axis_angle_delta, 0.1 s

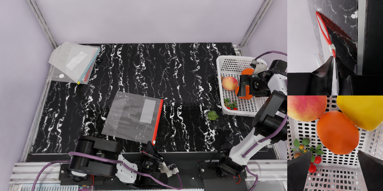R 349 -484 84, 46 3 -89, 0 -100 -3, 88. L 115 9 24, 85 -38 -37, -36 11 -93, 6. Camera -166 45 941, 51 -1 -86, -1 -100 0

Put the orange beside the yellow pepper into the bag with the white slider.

right position: 1.7 -0.6 -2.0; rotation: -0.63 -0.60 -0.49 2.2
left position: 0.3 -0.1 1.4; rotation: 0.07 0.99 -0.07 0.5; gripper: 0.0
